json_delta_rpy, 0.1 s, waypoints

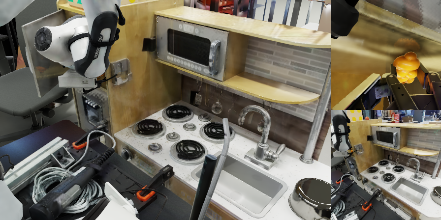R 552 448 207, 72 37 -59, -52 85 -10, 36. Camera -10 -490 650, 60 62 -51, 72 -70 0

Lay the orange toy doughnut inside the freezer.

{"arm": {"position": {"x": -2.8, "y": -1.4, "z": 0.2}, "rotation": {"roll": -0.5, "pitch": 0.1, "yaw": 0.3}, "grip": 0.62}}
